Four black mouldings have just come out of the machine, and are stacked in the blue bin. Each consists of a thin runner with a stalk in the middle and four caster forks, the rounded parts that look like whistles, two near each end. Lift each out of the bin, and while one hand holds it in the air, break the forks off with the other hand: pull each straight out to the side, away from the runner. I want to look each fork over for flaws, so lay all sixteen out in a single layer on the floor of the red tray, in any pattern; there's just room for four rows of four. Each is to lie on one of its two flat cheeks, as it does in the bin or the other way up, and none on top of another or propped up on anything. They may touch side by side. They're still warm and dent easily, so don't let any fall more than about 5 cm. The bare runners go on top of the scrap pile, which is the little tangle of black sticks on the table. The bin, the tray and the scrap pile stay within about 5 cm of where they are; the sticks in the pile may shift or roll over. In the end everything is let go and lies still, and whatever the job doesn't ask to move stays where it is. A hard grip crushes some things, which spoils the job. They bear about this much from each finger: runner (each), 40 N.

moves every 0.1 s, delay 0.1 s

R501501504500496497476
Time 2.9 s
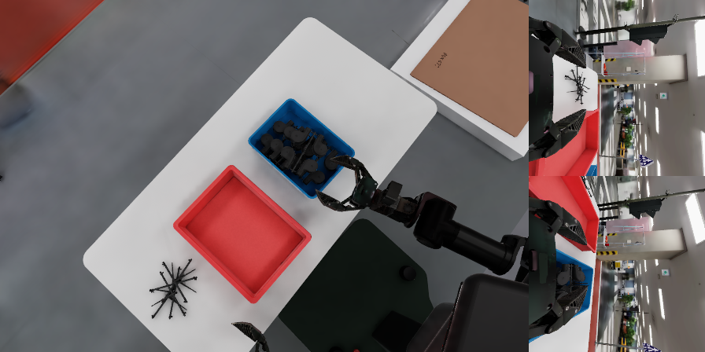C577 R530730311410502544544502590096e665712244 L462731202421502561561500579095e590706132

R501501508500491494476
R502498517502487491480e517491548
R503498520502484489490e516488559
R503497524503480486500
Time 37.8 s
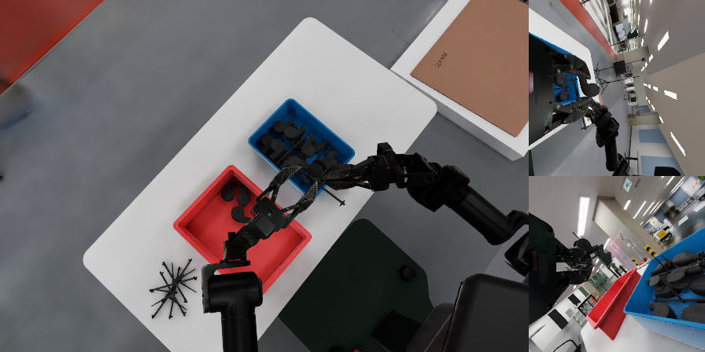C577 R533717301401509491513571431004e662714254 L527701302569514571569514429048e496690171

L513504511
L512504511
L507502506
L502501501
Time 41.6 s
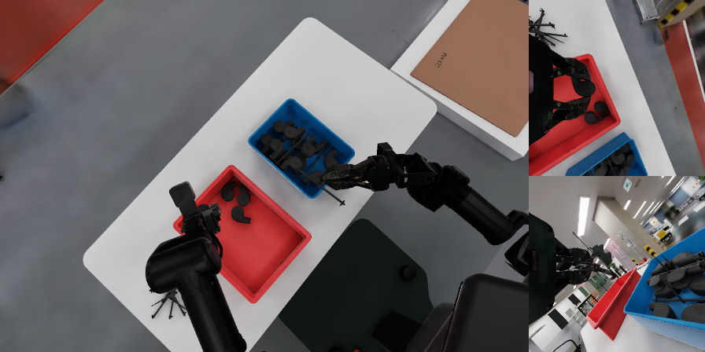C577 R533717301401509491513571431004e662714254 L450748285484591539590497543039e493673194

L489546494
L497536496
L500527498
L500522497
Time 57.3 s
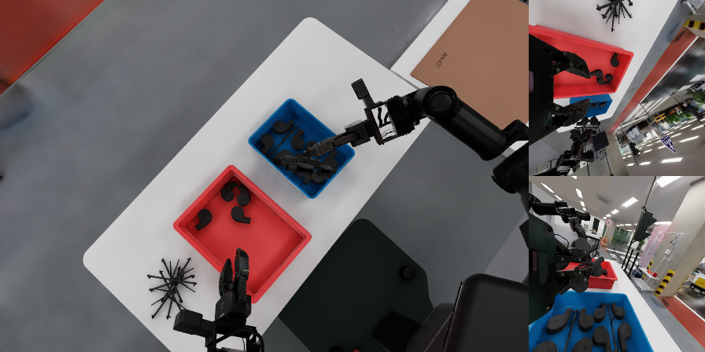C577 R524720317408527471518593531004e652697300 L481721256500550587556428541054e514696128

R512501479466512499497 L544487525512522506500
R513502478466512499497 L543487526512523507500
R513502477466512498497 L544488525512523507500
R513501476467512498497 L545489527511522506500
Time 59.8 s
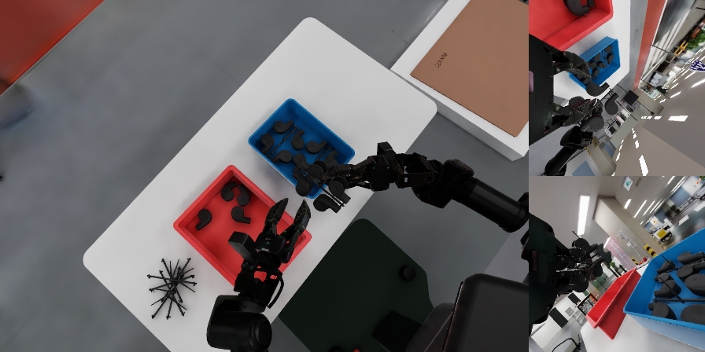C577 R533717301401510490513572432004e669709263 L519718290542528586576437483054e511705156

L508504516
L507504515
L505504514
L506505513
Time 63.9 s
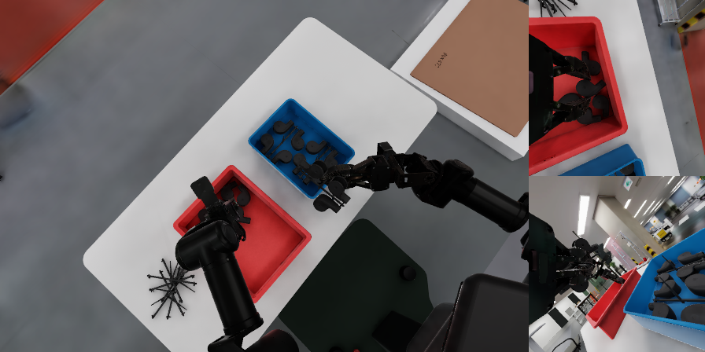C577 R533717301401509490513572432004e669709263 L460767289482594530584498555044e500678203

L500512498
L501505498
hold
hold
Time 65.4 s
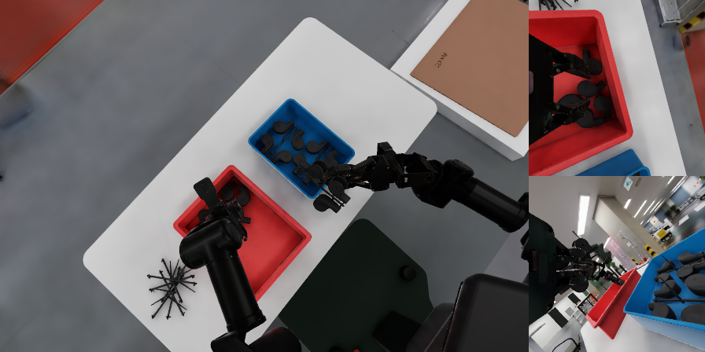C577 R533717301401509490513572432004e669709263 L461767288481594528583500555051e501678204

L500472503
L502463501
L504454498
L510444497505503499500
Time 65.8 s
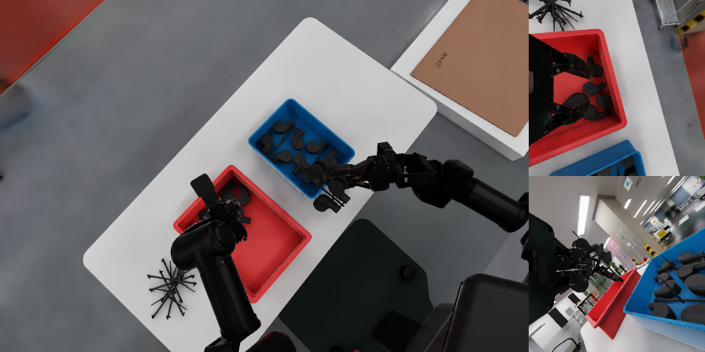C577 R533717301401509490513572432004e669709263 L462753286481594527583501555051e497676199

L517440495507507499500
L525457494512514500500e482505455
L532474495517520501500e480507440
L535488487516523503500
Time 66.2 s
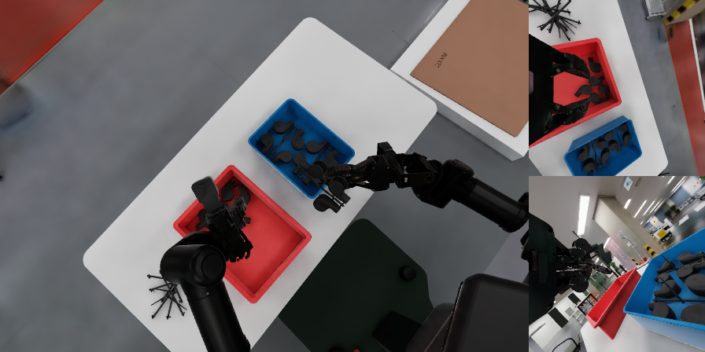C577 R533717301401509490513572432004e669709263 L471734285489588546592492538051e492677185

L540489490516524502500
L539488491516524502500
L539488491517524502500
L539489490517523501500
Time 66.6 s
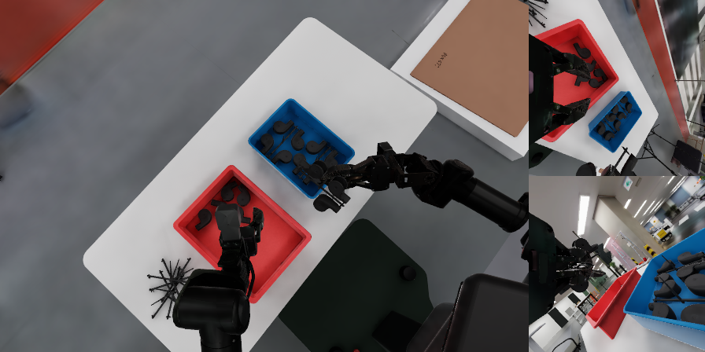C577 R533717301401509490513572432004e669709263 L486727282507573568599490502051e490679162

L540491488516523501500
L540491488515523501500
L540491488515523500500
L539491489516523500500
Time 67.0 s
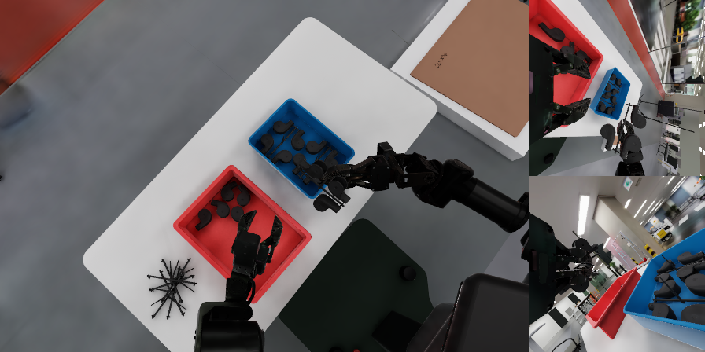C577 R533717301401509490513572432004e669709263 L501721279531555578594496466051e491678146

L538492489516523500500
L536493489515522500500
L533492490515521500500
L533496498513517500500
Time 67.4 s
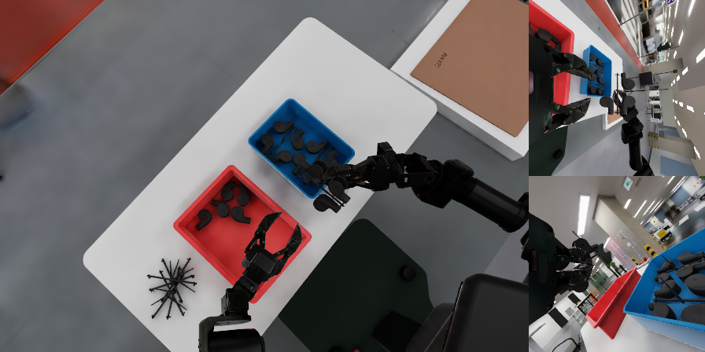C577 R533717301401509490513572432004e669709263 L517716275556537574577509437051e494681143

L533501506510513500500
L527504511505508499500
L518506513
L509503508
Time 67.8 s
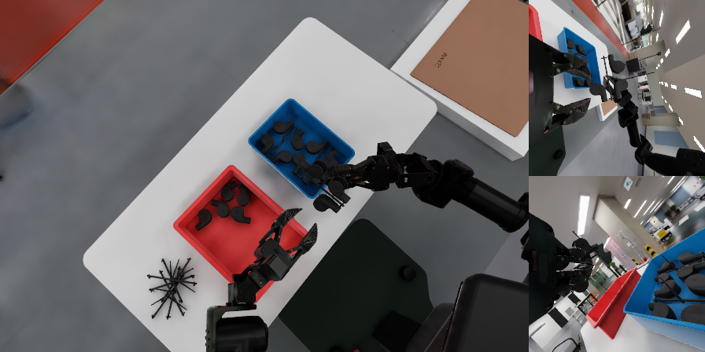C577 R533717301401509490513572432004e669709263 L527717279565531569569515429051e495686147

L504500502e503506502
Le503505500
L501498500
hold
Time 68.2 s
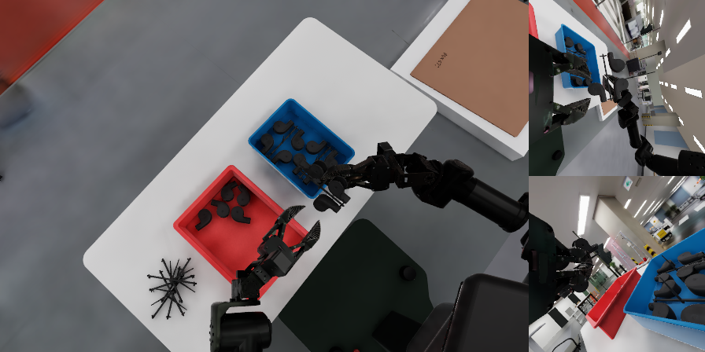C577 R533717301401509490513572432004e669709263 L528718279565531569569515429051e496688149

hold
L508501506
L515504512
L517505513
L514506512
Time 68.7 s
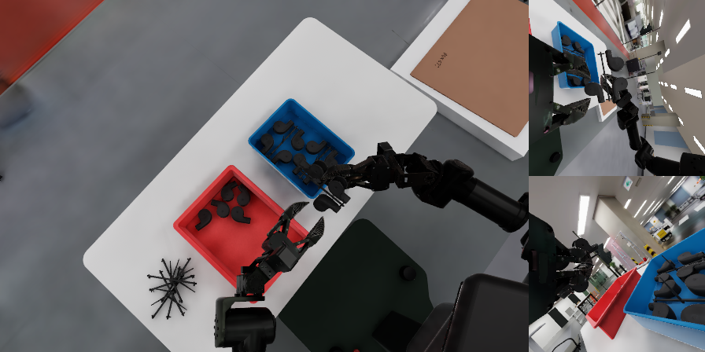C577 R533717301401509490513572432004e669709263 L533719283565531569569515429051e497690151

L511505511
L510506511
L506504507
L502502502
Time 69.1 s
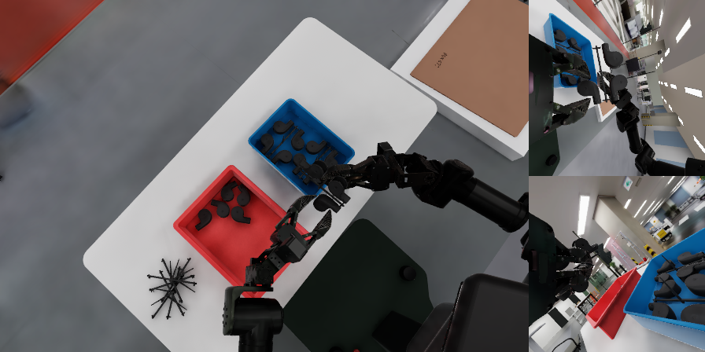C577 R533717301401509490513572432004e669709263 L537720287566530569568515429051e498692155

hold
hold
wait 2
L499501500499500500477
L499500500499500500477
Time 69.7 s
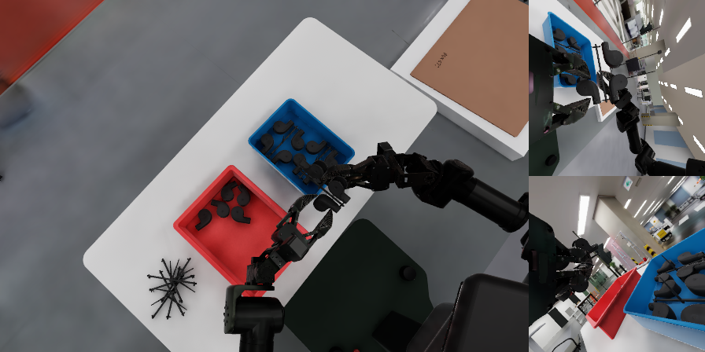C577 R533717301401509490513572432004e669709263 L536721287565531569569515429045e498692155

L500500500500500500483
L501499500500500499489
L501499500500500499489
L500500500500500500489
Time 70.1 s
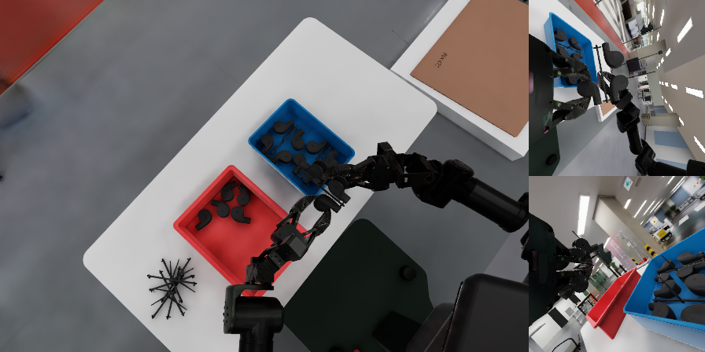C577 R533717301401510490513572432004e669709263 L536721287565531569569514429039e498692155

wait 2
L497507496
L494515493
L490522490
L487523490497498500490
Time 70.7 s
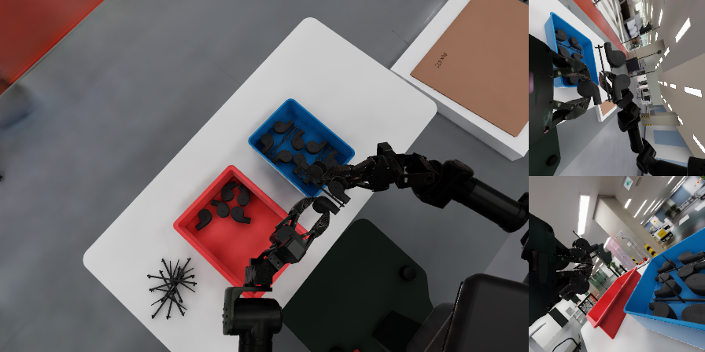C577 R533717301401510490514572432004e669709263 L535725285566530569568515429039e498692154

L478516493492494501490
L470510495489490503490
L459503497485487505490
L452502496482485505490
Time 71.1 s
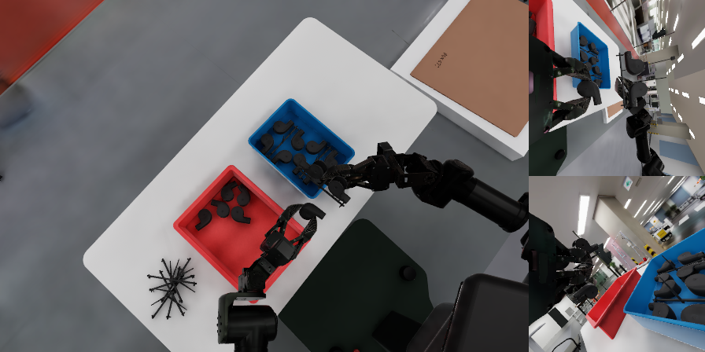C577 R533717301401510490513572432004e669709263 L523732282555544571577505437039e496688152

L446500497481483506490
L444501496480482506490
L443500497479482507490
L443499498479482507490e491489535
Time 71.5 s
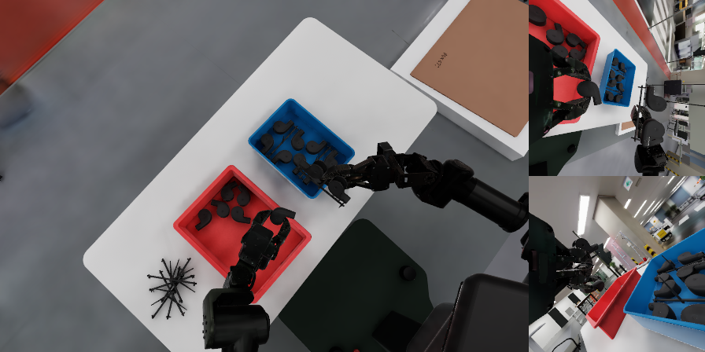C577 R533717301401510490513572432004e669709263 L501735279533570564591494459039e491681157

L443499498480481506490e493489542
L443500498480481506490
L442501497479481506490
L442502497478481506490
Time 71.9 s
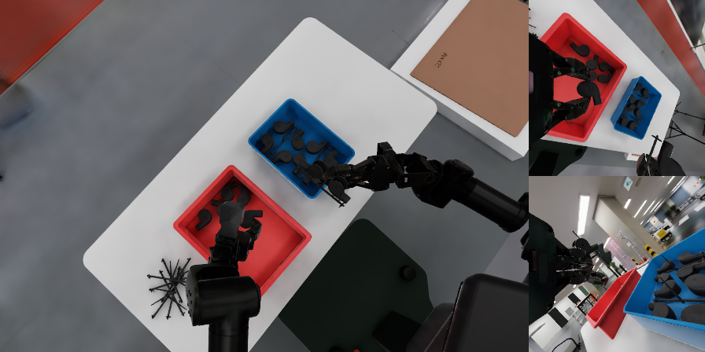C577 R533717301401510490513572432004e669709263 L478737276511589544599494488039e489675175

L446516494481483505490
L450530491483485505490
L467547486489491502490
L484552489496497501490
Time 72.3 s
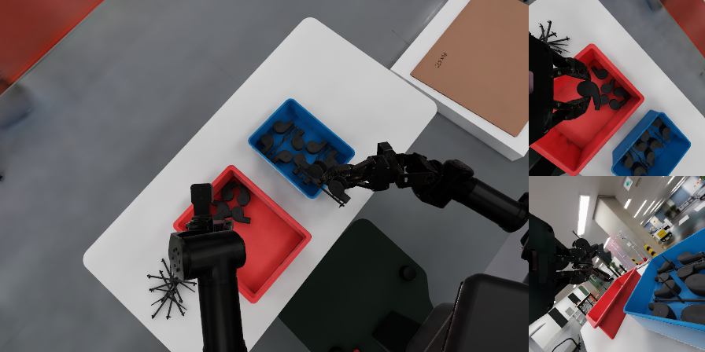C577 R533717301401510490513572432004e669709263 L459747275499597525600499507039e491670191

L493548488
L499539493
L499527498e504506503
L500522497e503503503
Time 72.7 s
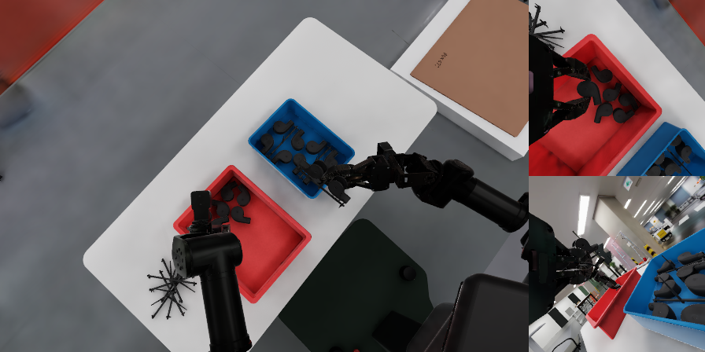C577 R533717301401510490513572432004e669709263 L458764272499597524600499508039e493675193

L498518497
L499517499
L499511498
L499504498
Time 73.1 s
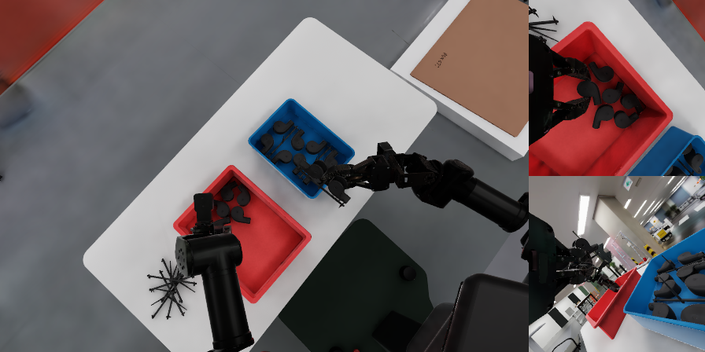C577 R533717301401510490513572432004e669709263 L458770272499597524600499508039e494676194

hold
hold
hold
L499500499500500500514
L500500500500500500507
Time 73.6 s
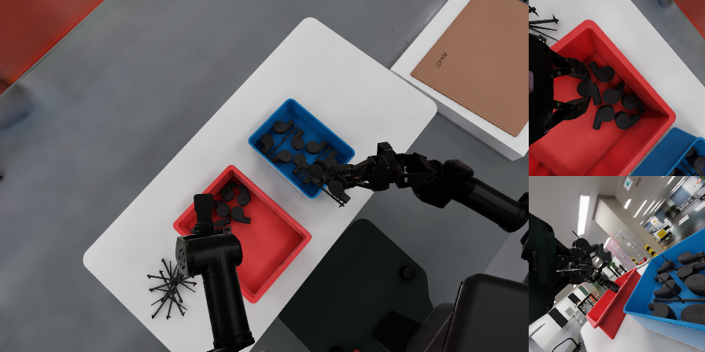C577 R533717301401510490513572432004e669709263 L458770272499597524600499508041e495676194

hold
hold
hold
hold
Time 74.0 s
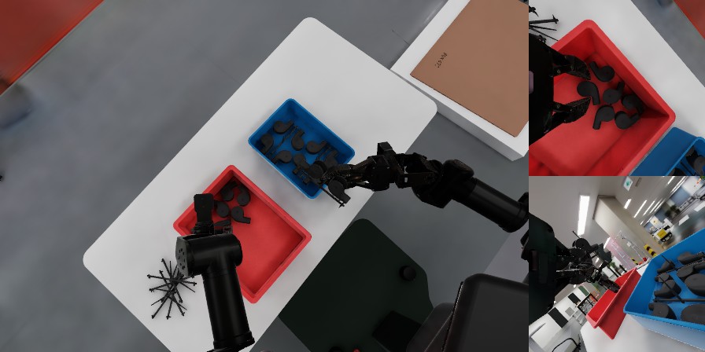C577 R533717301401510490513572432004e669709263 L457770272499597524600499508046e494676194

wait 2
L500491499
L500482499
L499473502
L499470503
L502460506
